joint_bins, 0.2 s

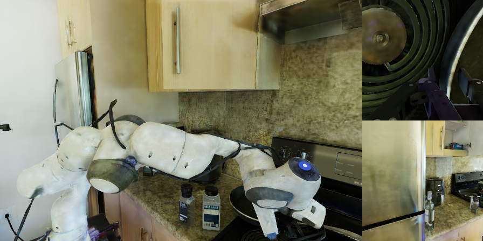R joints 101 -56 -134 -76 -6 123 -10, 585 -487 94, 41 33 -85, 50 70 51, 36. Camera -46 -736 565, 61 78 -14, 79 -62 -1

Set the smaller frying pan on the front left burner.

128 128 128 128 128 128 128 105
